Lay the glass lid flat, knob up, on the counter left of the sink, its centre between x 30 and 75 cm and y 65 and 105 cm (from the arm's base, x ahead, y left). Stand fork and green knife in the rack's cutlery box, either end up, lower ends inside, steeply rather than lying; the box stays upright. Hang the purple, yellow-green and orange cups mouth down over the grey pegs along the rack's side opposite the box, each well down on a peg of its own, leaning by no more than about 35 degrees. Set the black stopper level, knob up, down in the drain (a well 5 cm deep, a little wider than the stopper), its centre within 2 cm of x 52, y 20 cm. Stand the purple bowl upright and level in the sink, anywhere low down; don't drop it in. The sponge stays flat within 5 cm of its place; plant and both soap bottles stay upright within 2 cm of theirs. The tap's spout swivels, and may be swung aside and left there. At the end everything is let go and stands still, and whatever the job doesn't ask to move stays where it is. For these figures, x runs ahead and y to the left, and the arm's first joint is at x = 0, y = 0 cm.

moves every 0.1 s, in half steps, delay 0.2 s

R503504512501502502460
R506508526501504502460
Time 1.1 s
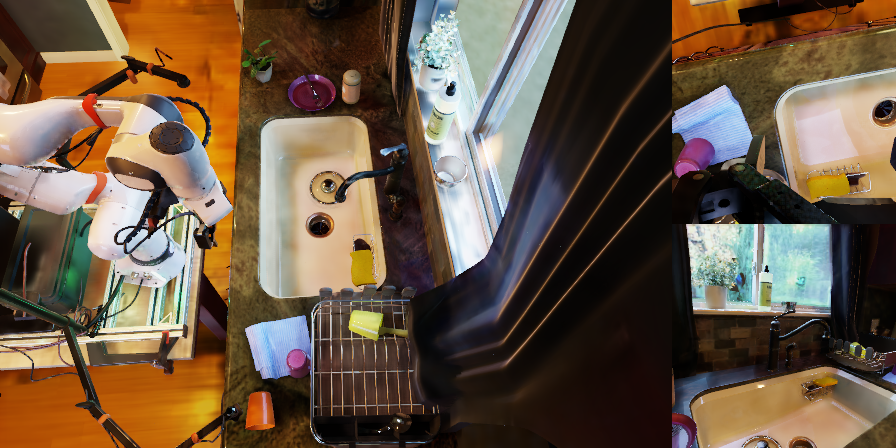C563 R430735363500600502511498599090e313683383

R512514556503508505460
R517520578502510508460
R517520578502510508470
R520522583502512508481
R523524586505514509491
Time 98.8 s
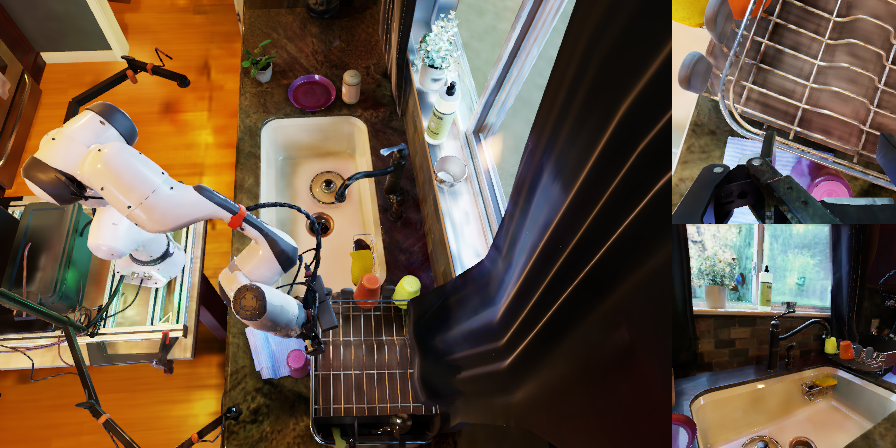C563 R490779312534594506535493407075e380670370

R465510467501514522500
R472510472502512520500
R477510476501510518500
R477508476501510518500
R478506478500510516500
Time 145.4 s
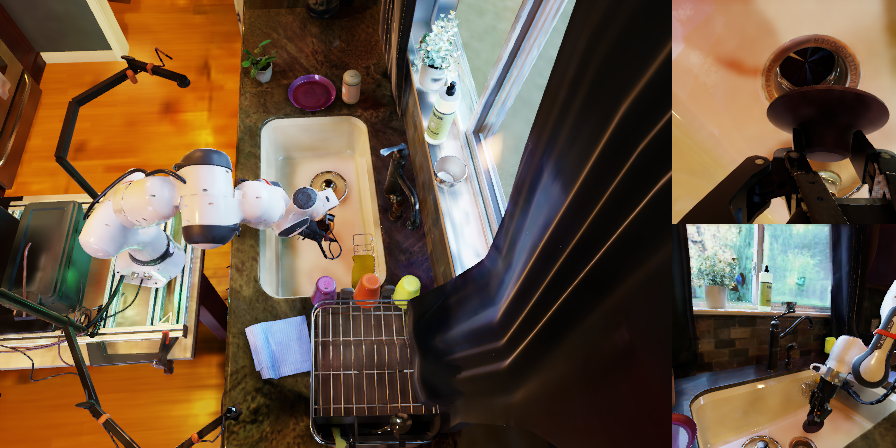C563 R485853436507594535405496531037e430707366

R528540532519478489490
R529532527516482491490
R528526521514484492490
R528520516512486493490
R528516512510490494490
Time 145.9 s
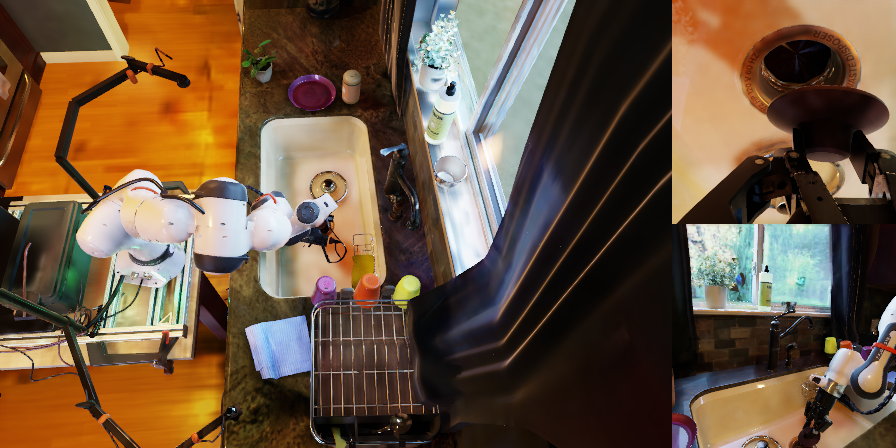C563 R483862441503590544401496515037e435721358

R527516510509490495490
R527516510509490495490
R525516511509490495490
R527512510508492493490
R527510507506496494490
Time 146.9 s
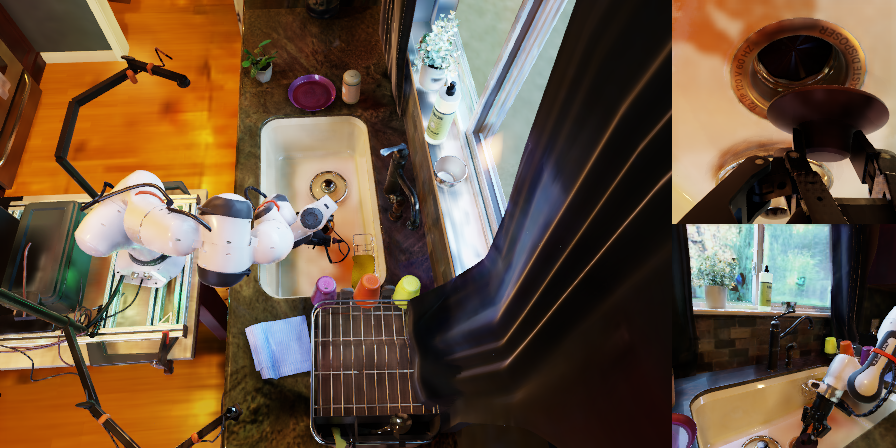C563 R483866444499587548400496505037e436729353

R514504501
R507504500
hold
hold
hold
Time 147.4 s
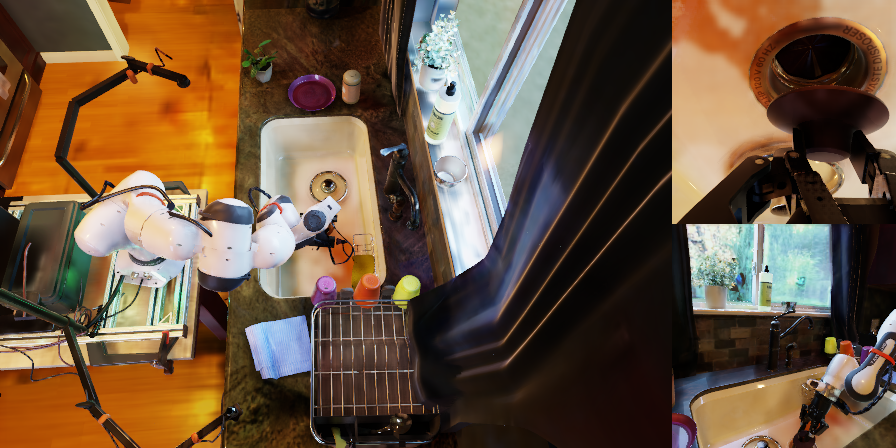C563 R486867443501587550400498505037e436731351

hold
hold
hold
hold
hold
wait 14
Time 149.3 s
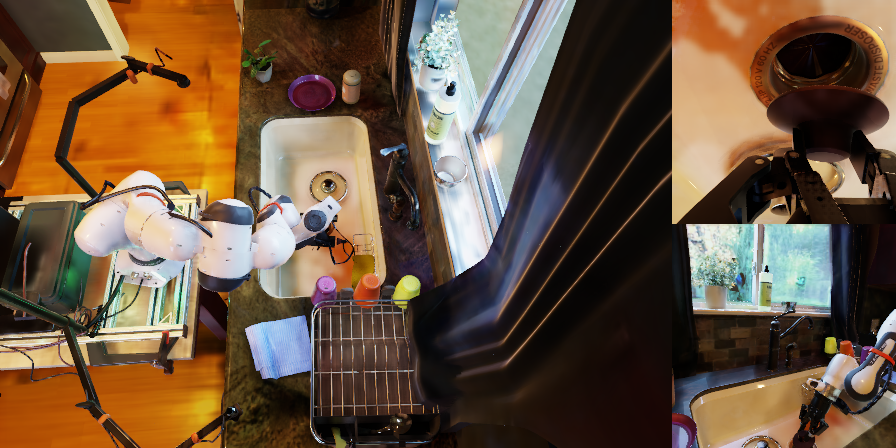C563 R486866444500587550400498504037e436732351

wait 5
R501504502
R501510502
R503522501
R504534502
R506548506
R510556510
R514562515
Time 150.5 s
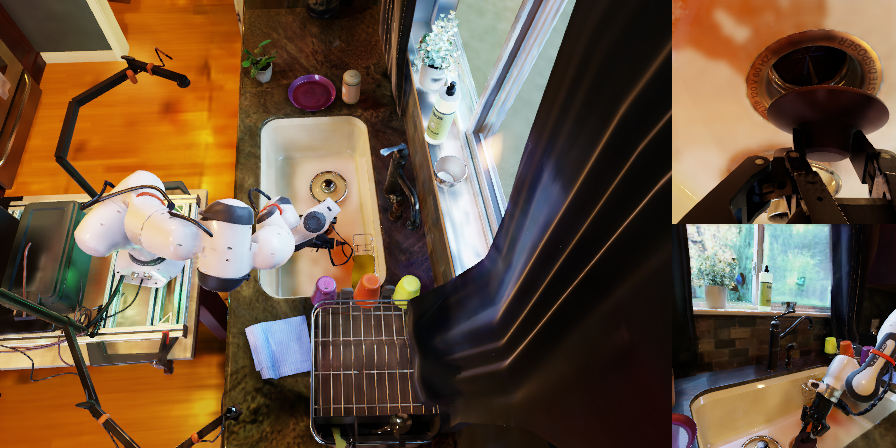C563 R485868442500587549400497504037e436732351

R515564517505502497490
R516550519506502494490
R516548519506500494490
R516544519506500494490
R515542517506498494490
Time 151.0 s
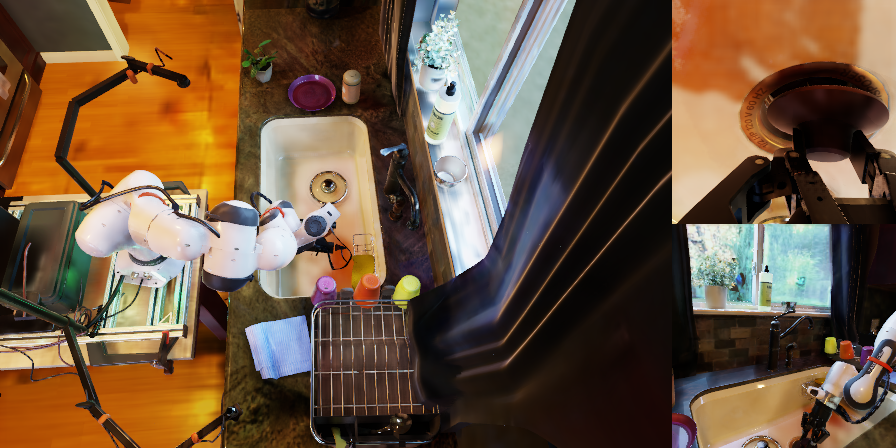C563 R485876441499588548400496505037e437737353

R514536515506498494490
R512534516506498494490
R512534516505498493490
R510536517505498493490
R510532517505498493490
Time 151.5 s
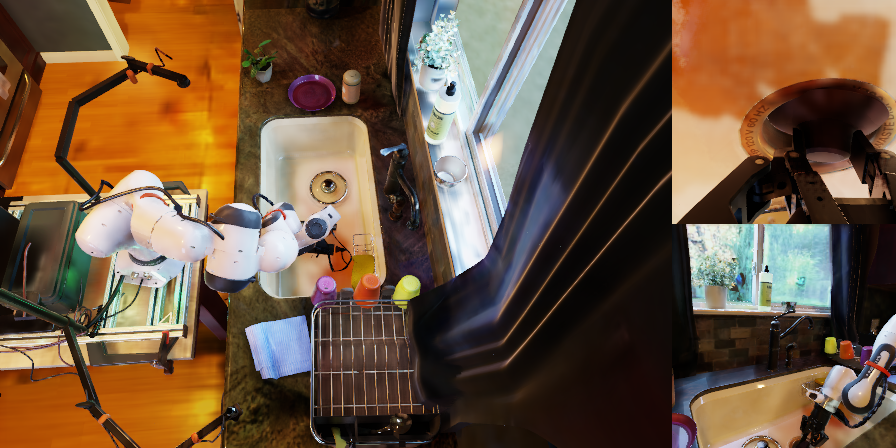C563 R485880441499588548400495506037e438741354

R510530517506498494490
R509528516506498494490
R511526515506498494490
R508522514506498494490
R508520514506498494490
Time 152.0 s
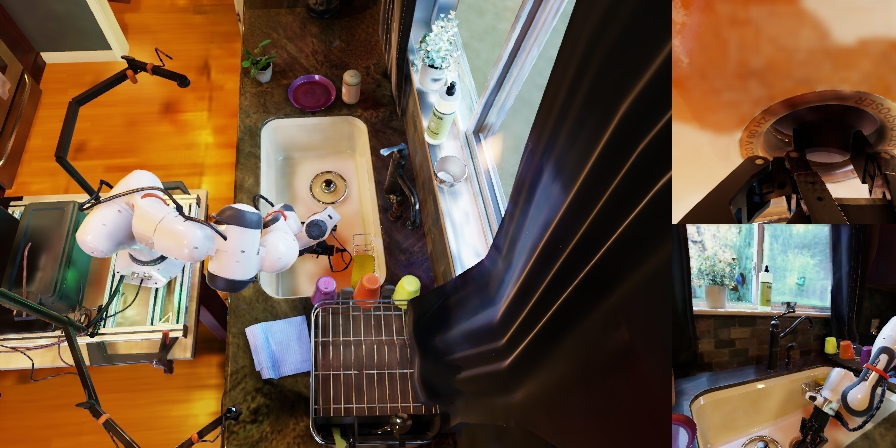C563 R485882441499588548400496506037e439743354

R508518514506498494490
R508518514506498494490
R507516512504500495490
R504512511
R504506507
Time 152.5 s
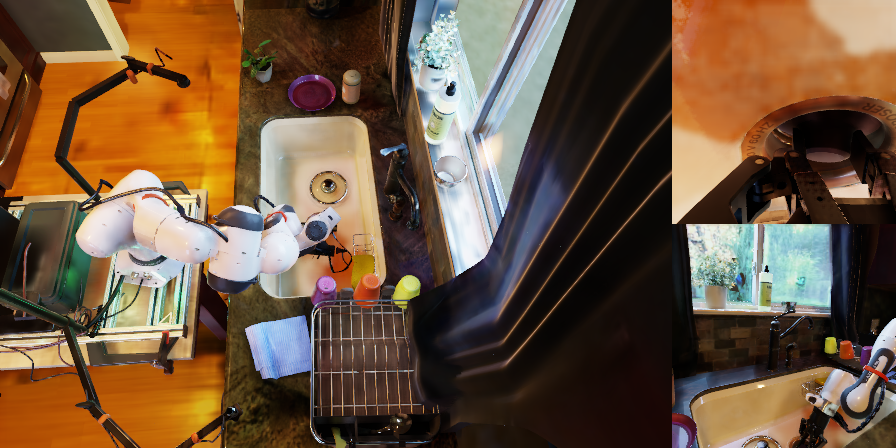C563 R486884442500587549400497505037e439745354

R504502502
hold
hold
hold
R502496499499500498514
R502496499499500498511
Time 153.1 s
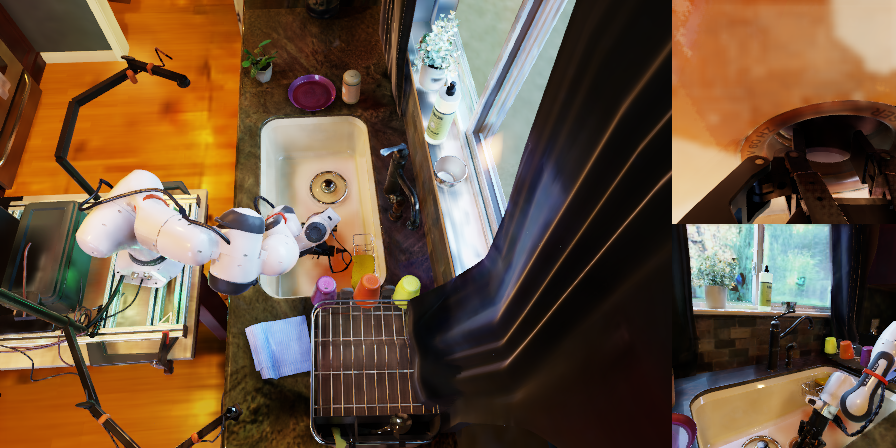C563 R486885443501586550400498505037e439747354

R502496499500500500511
hold
R495490496
R494482497
R494460497
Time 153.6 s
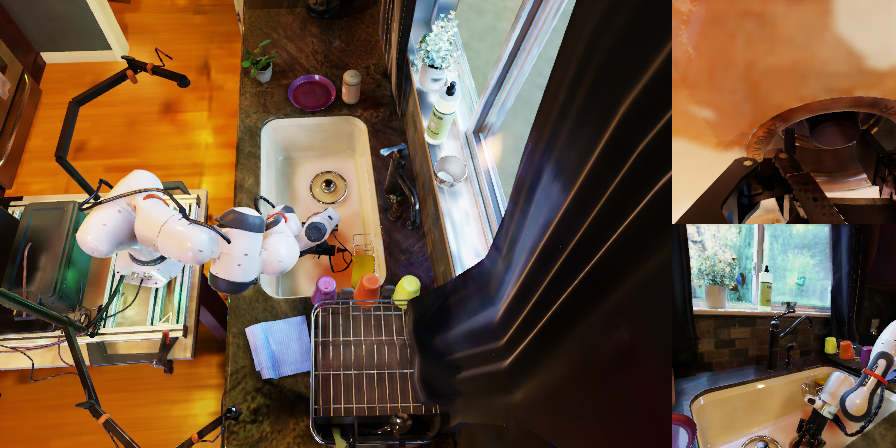C563 R487885444502586550400499505048e439747355

R494438497
R480410521495496499500
R469390541489492497500
R454376564484488493500
R447370580478486490500
R443370582476484486500
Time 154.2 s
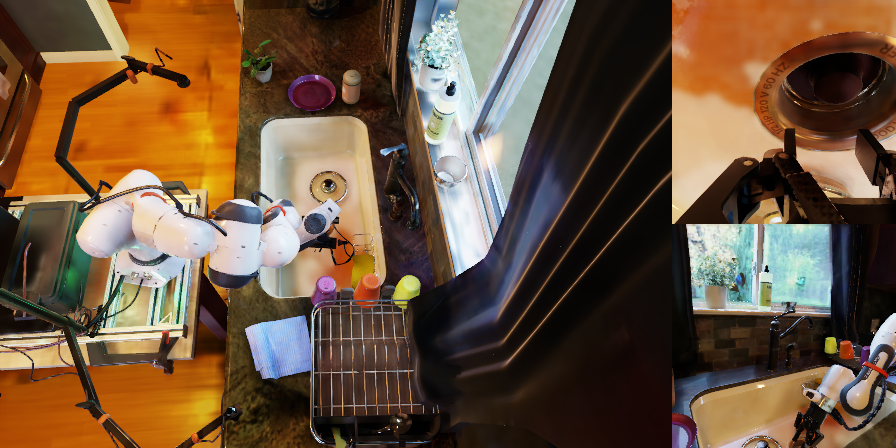C563 R488875449503587550400502502048e439738359

R444370574475486485500
R447372568474486483500
R449374560476486482500
R450376557477488481500
R451380554477488481500
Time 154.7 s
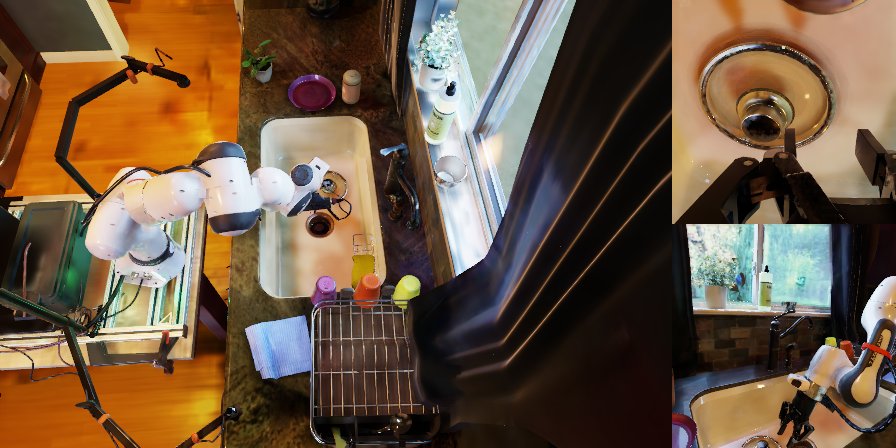C563 R479851472508591541402514487048e434712384

R451386554477488481500
R451390554477486481500
R452398556477486481500
R453404558477486481500
R453412562478486478500
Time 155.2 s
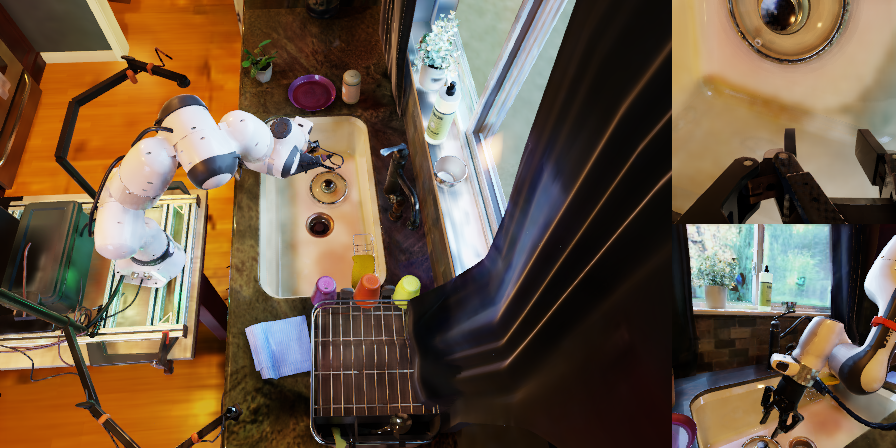C563 R472830490516592537407526474048e421695399

R455418570480486477500
R464434565482488478500
R473448557484490481500
R480460549485492483500
R493480525487498489500
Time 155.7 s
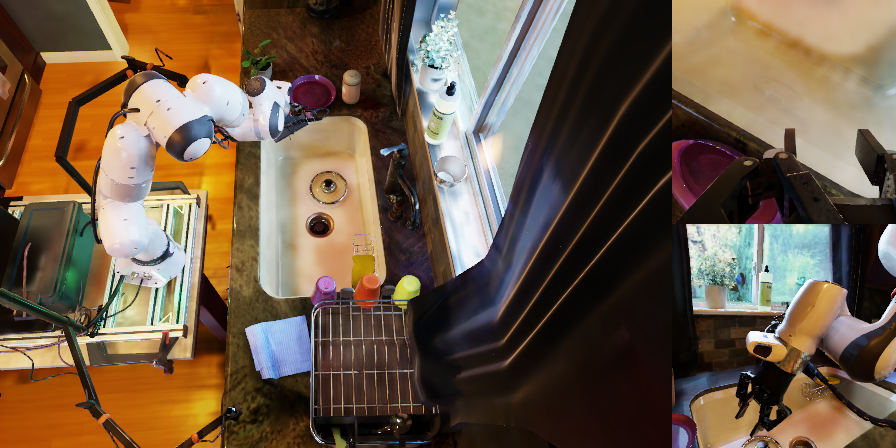C563 R462812509524591533416537460048e407686408

R496482525488498488500
R493480532488496488500
R489476541489494485500
R492482530488498488500
R493484527490498490500
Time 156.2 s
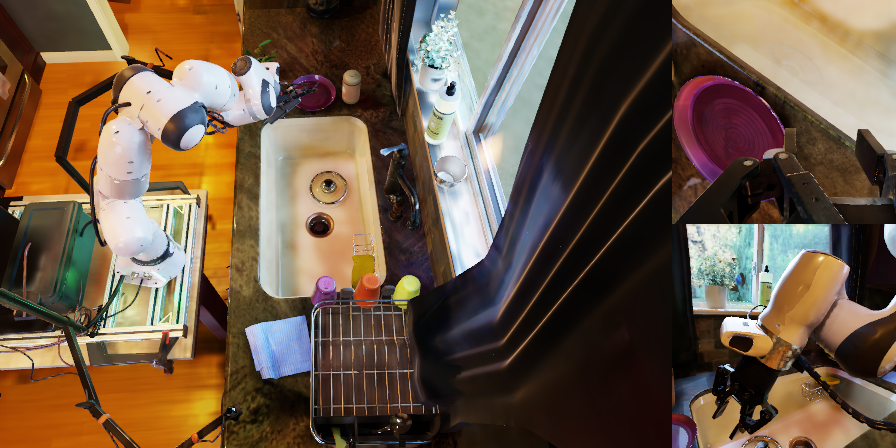C563 R457805521530589533424543452048e402685412

R499488522490500490500
R503490517491500492500
R503496512492500493500
R504500507492502493500
R505506501493502495500e495504512
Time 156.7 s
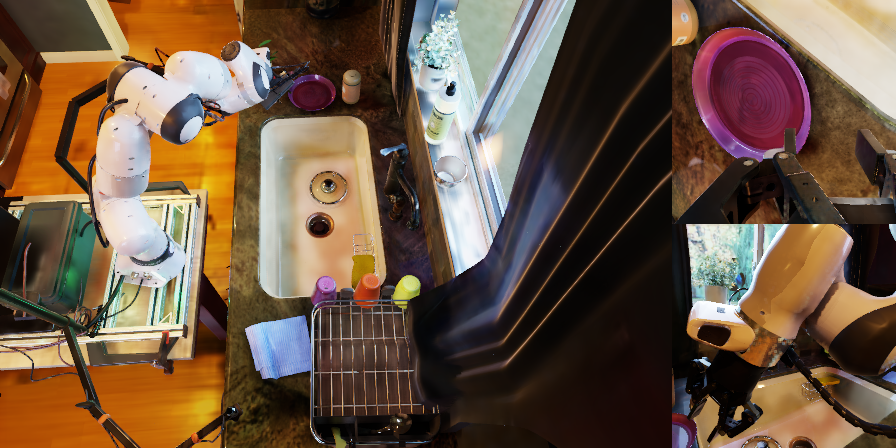C563 R453799531534588534430548447048e399685416

R508508498493504495500
R507510496491504496500
R507510496492504498500
R509510495492504498500
R510512494492504498500
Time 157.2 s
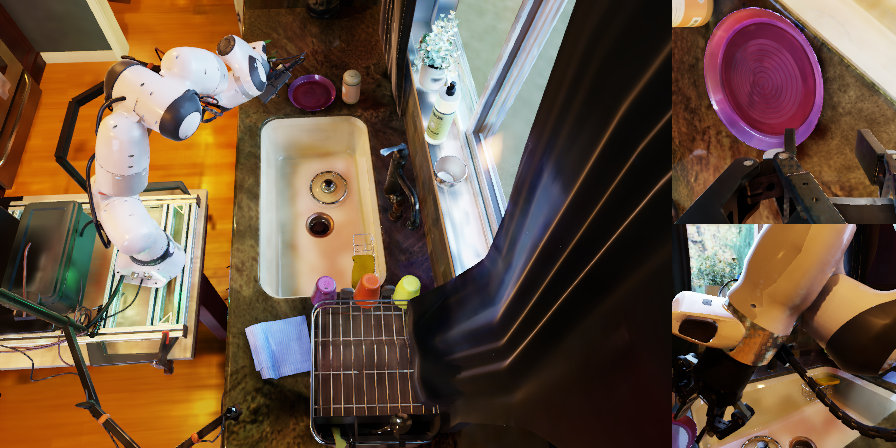C563 R452796535536587535433550445048e398685417

R512516488492504498500
R514518485492504498500
R515520482493506500500
R514522480491506501500
R514522480491506501500
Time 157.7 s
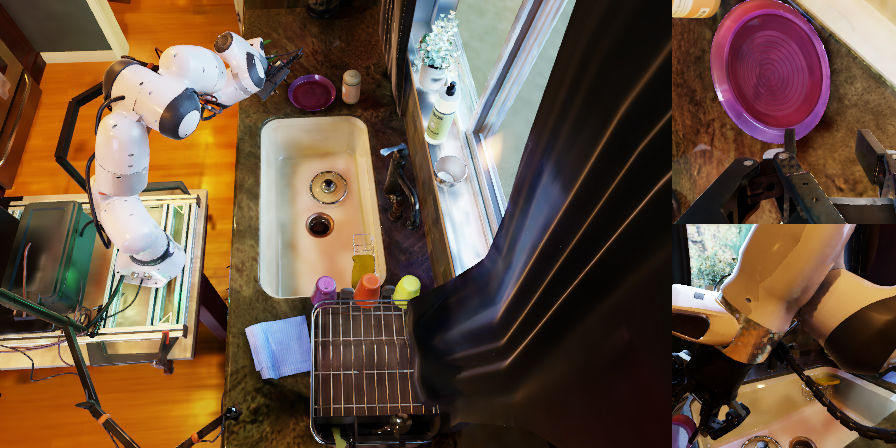C563 R451794537537586535434551444048e397685418

R514522480491506501500
R510518485494506501500
R507514492
R505508497
R503504498
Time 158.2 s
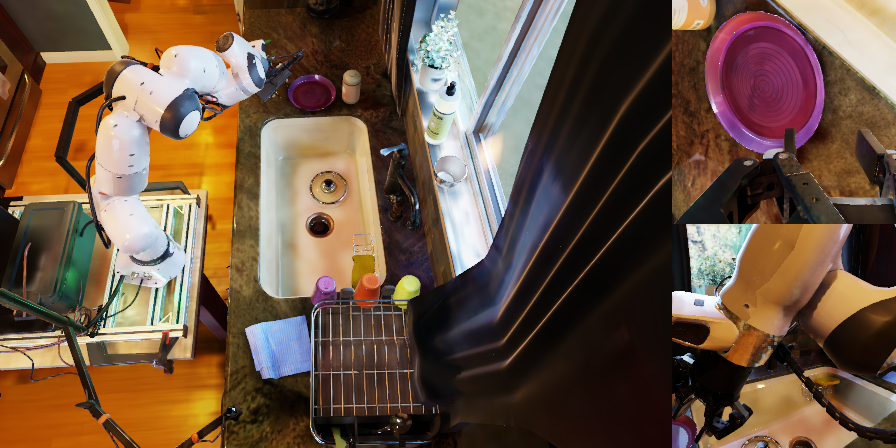C563 R452796535538587531434549444048e397685418

hold
hold
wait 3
R496498500
R499502503500498500476
R499508503500498500476
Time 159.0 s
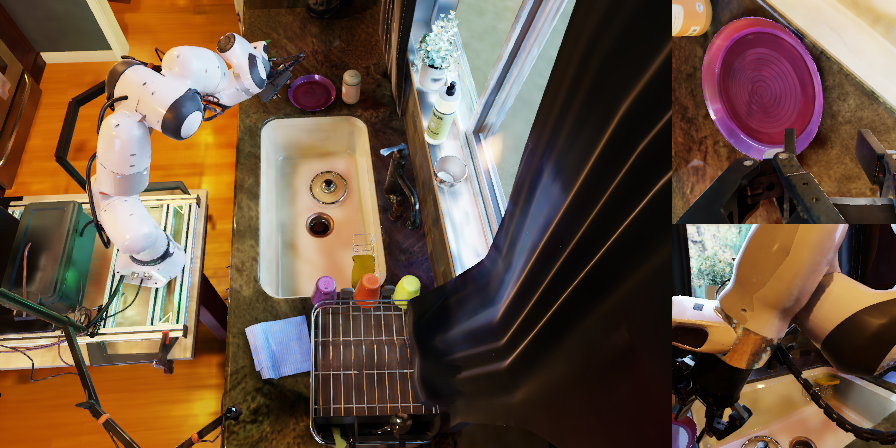C563 R453797534538587531432549445048e398686419

R506522506500498500480
R510534510500500500490
R516548516
R521558520
R522562526
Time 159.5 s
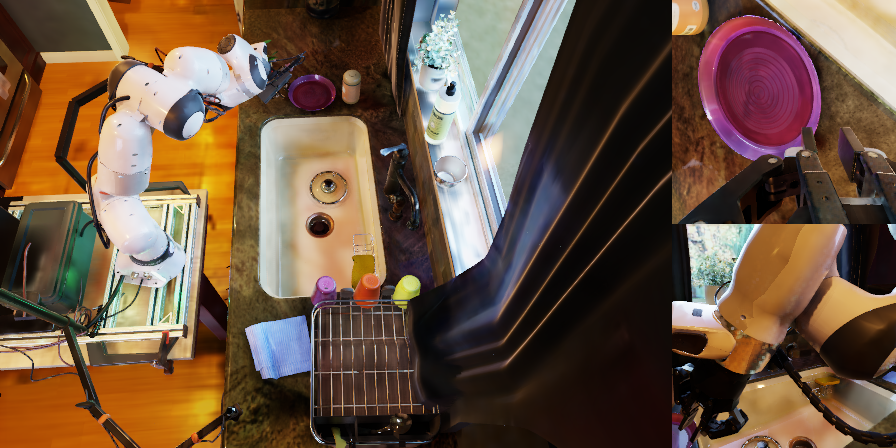C563 R453800535538587530433548444024e399687419

R520564530
R517560534
R515554533
R511544531506496499500
R508530525506496499500
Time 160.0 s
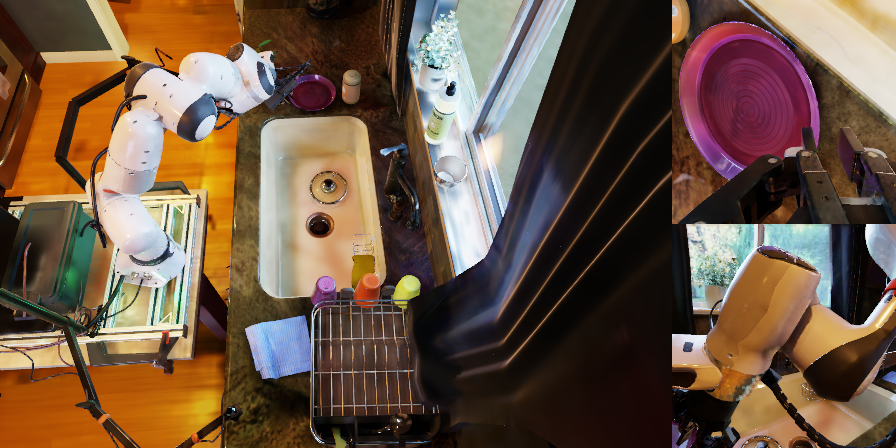C563 R458811536538588528432547444024e404694424

R506524522504496500500
R505518520
R503518521
R504520519
R501520518
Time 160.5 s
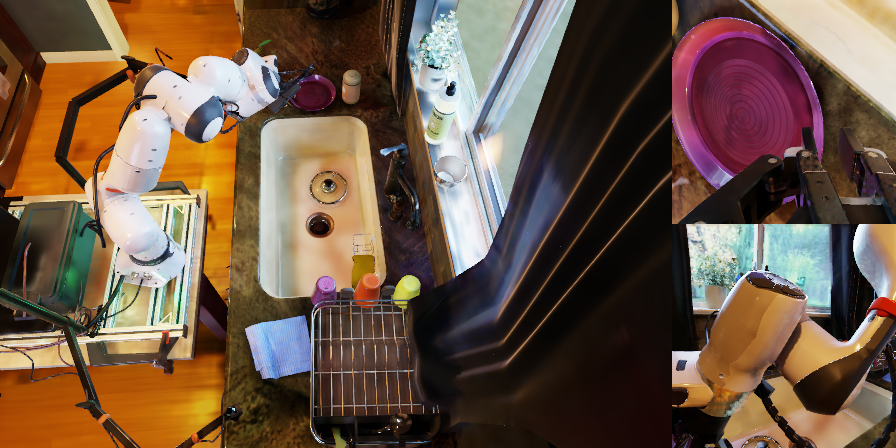C563 R459816538538588529432548445024e407698427

R503520517503496498500
R501518518503496498500
R500514516504496500500
R497510515504496500500
R498506513
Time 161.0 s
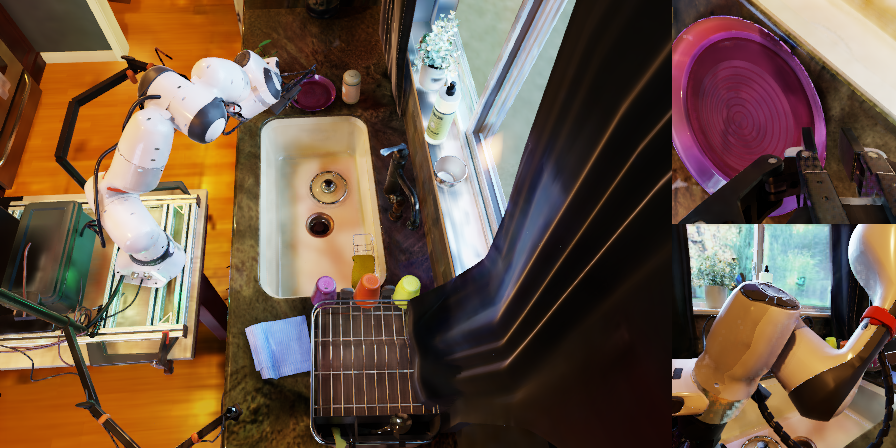C563 R460819539538588529432548444024e407700428

R497504511
R497502511
R495502512
R496502509
R497502506
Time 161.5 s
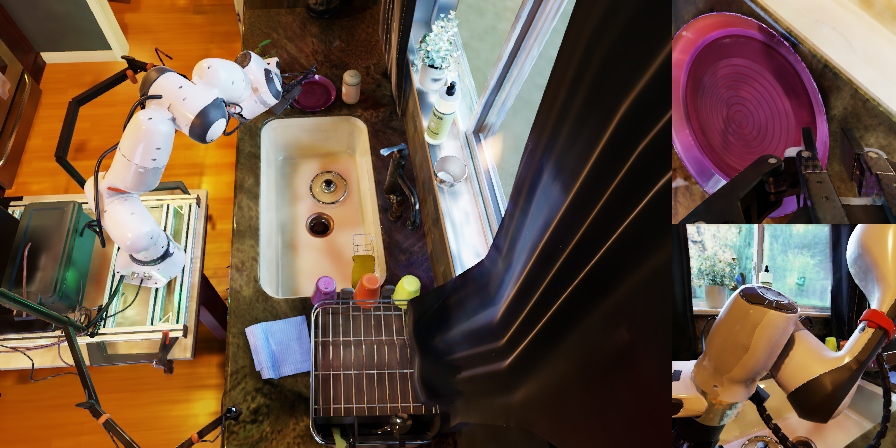C563 R460819540538588530432548444024e408701429

hold
hold
hold
hold
hold
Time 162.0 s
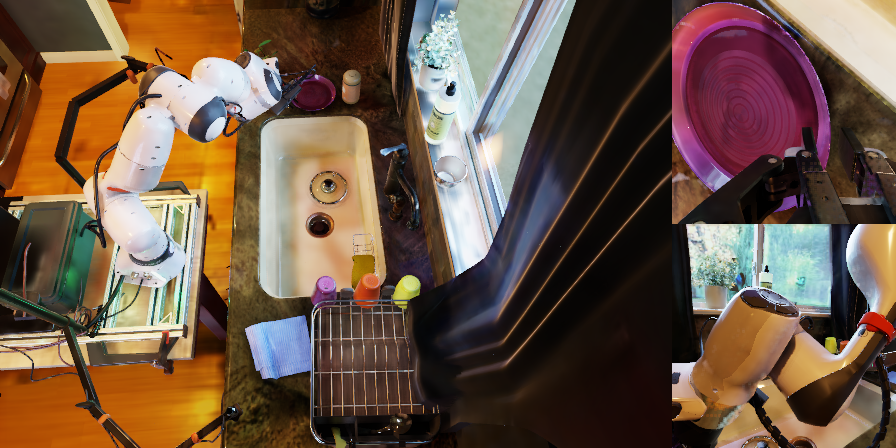C563 R460820541538587531433549444024e407702430

hold
R500500500500500500476
R500500500500500500476
R500500500500500500480
R500500500500500500490
R500500500
hold
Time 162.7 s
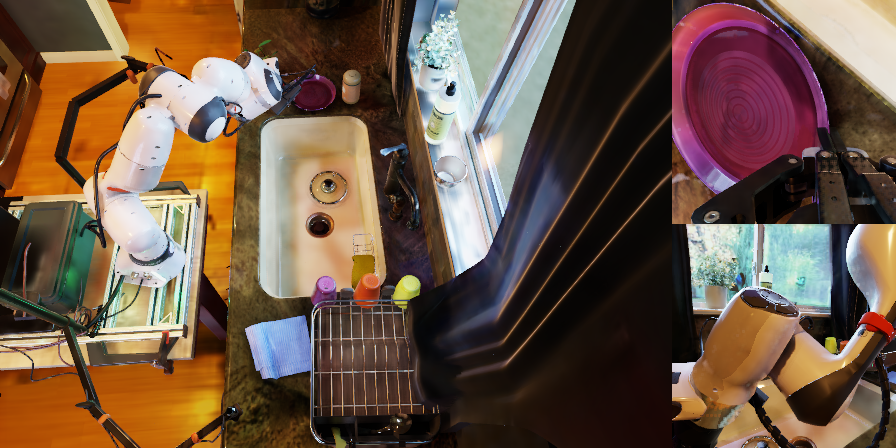C563 R460820541538587531433549444003e407701430

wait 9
R498492497
R494484494
R492466486500504500498
R489450477500508500498
R492448458500522500498
R495454440498534501498
R499468422496546500498
R502476416495554499498
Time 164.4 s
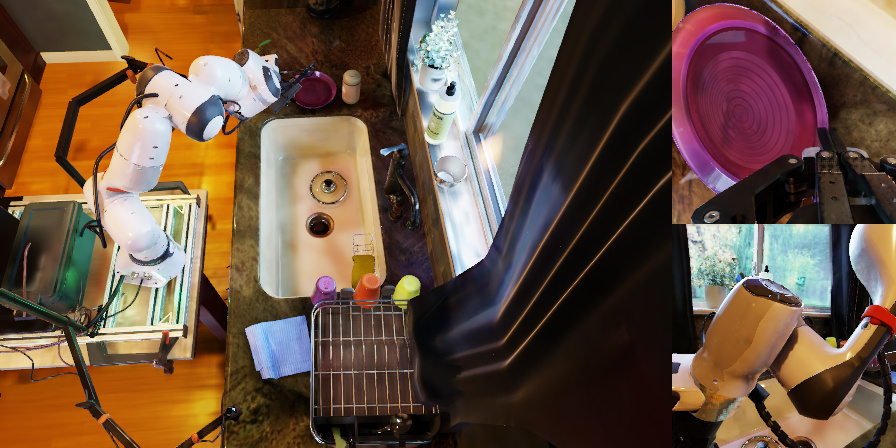C563 R460816541539586532430550449003e406699429

R503480413493556500498
R504480415494558497498
R504480415495558499498
R504482415495560499498
R503482413496560500498
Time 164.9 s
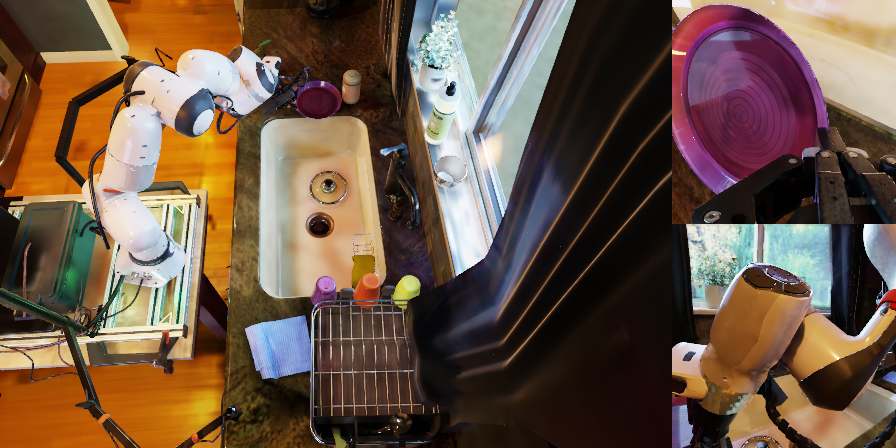C563 R462814531547586518418550473003e401694427

R503482413494560501498
R501482414494560501498
R501482414494558501498
R500482417495558499498
R498482418495558499498
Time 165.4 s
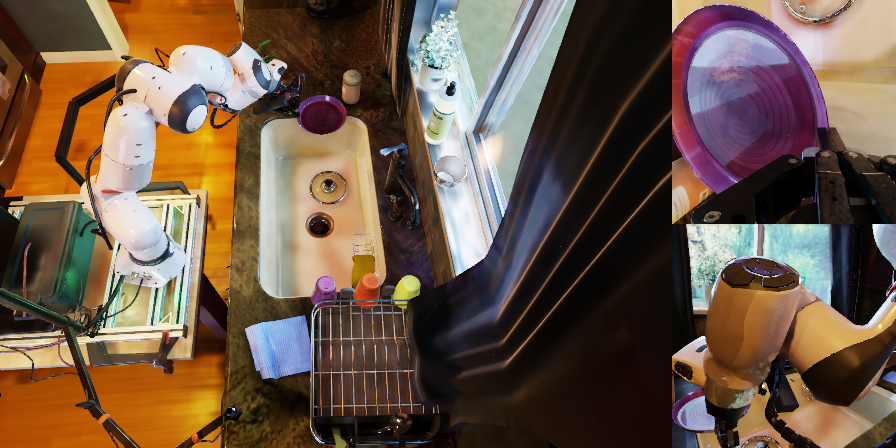C563 R466813519550587499414550507003e398692427

R498484420494558501498
R499482422494558501498
R500482424494558501498
R501482426494558501498
R497484428495558503498
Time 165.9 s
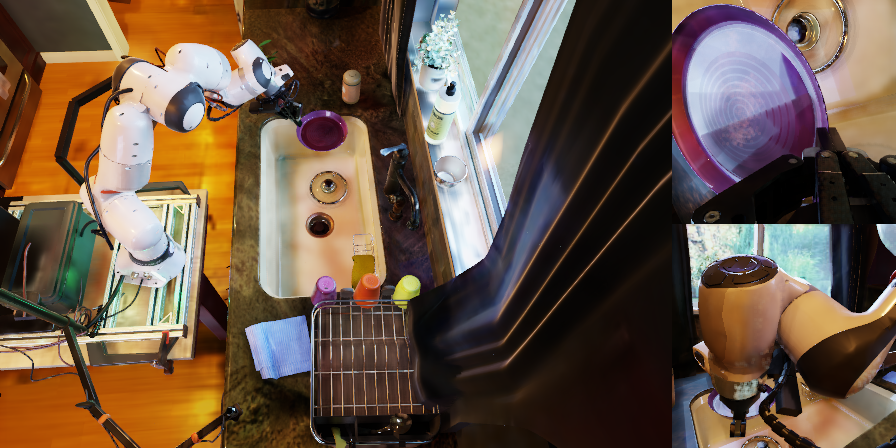C563 R468812508548586483421551534003e397691427

R495486429495558503498
R496488430495558503498
R495490431495558503498
R496500430496556505498
R497510428494554506498
